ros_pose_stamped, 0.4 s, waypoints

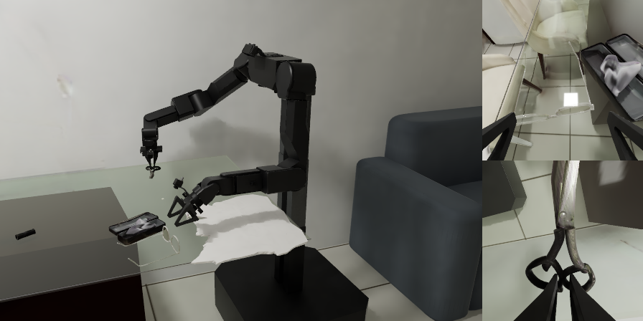R 556 -379 49, 0 0 -100, 97 -24 0, 13. L 613 273 90, 83 9 -55, 1 -99 -15, 99. Base. Camera 923 1632 805, -36 -87 -34, -92 38 0
right_pose: {position: {x: 0.5562, y: -0.3786, z: 0.0491}, orientation: {x: 0.788, y: 0.616, z: 0.001, w: 0.002}}
right_gripper: {position: 0.0126}
left_pose: {position: {x: 0.6132, y: 0.2727, z: 0.0895}, orientation: {x: -0.879, y: 0.030, z: -0.472, w: 0.067}}
left_gripper: {position: 0.0991}
base: {forward: 0.0000, left: 0.0000, turn_left: 0.000}

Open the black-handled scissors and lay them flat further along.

right_pose: {position: {x: 0.5505, y: -0.3497, z: 0.0474}, orientation: {x: 0.864, y: 0.503, z: -0.004, w: 0.008}}
right_gripper: {position: 0.0000}
base: {forward: -0.0001, left: 0.0000, turn_left: 0.000}
